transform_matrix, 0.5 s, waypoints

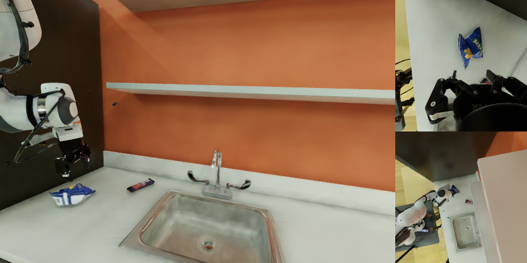R 496 287 250, 16 -1 -99, 96 25 16, 88. Camera 23 -325 549, 95 27 -16, 28 -96 5
matrix: -0.245 0.955 0.164 0.496 0.968 0.250 -0.007 0.287 -0.048 0.158 -0.986 0.250; gripper: 0.088

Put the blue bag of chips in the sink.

matrix: -0.261 0.951 0.165 0.500 0.964 0.267 -0.011 0.292 -0.055 0.156 -0.986 0.170; gripper: 0.052
